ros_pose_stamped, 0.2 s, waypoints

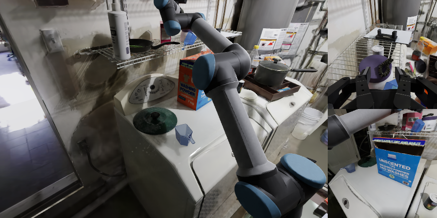R 837 -280 433, 24 -88 -41, -96 -26 0, 46. Camera 19 537 564, 65 -51 -57, -61 -79 1
pose: {position: {x: 0.8368, y: -0.2800, z: 0.4325}, orientation: {x: 0.669, y: -0.510, z: 0.429, w: 0.329}}
gripper: {position: 0.0457}

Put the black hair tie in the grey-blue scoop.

pose: {position: {x: 0.8415, y: -0.3064, z: 0.4145}, orientation: {x: 0.669, y: -0.509, z: 0.431, w: 0.328}}
gripper: {position: 0.0458}
